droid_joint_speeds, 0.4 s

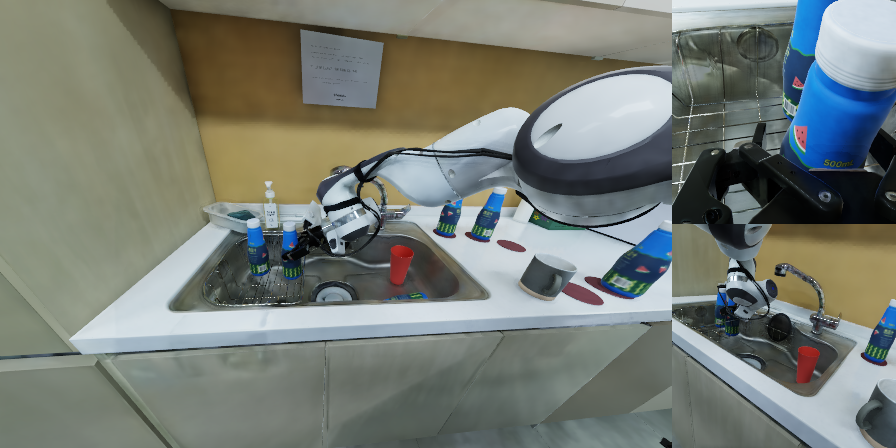R joints 6 60 30 -77 58 152 67, 701 471 -4, 16 83 -54, 98 -19 0, 87. Camera 122 382 379, 89 -13 -43, -12 -99 5

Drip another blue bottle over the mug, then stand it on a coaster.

[-0.01, 0.00, 0.02, -0.01, -0.02, 0.02, 0.02, 0.00]
